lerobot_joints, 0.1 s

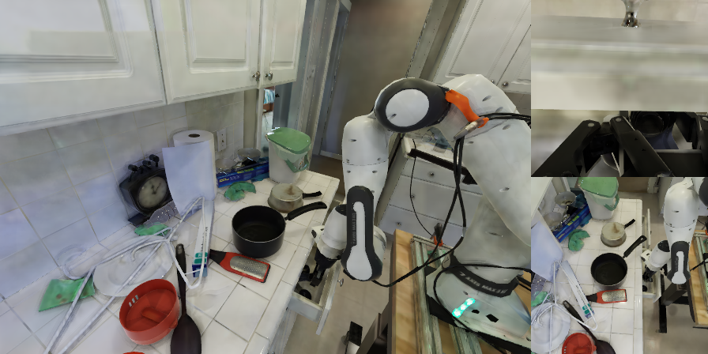R joints -2 47 6 -150 7 204 -6, 365 28 -144, 10 3 -99, -6 100 2, 43. Camera 326 585 585, 39 -77 -50, -88 -48 6
{"j1.pos": -2.4, "j2.pos": 47.0, "j3.pos": 5.8, "j4.pos": -149.9, "j5.pos": 7.0, "j6.pos": 204.0, "j7.pos": -6.3, "grip.pos": 51}

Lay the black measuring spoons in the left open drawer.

{"j1.pos": -3.2, "j2.pos": 47.7, "j3.pos": 6.3, "j4.pos": -150.2, "j5.pos": 5.9, "j6.pos": 206.1, "j7.pos": -6.3, "grip.pos": 67}
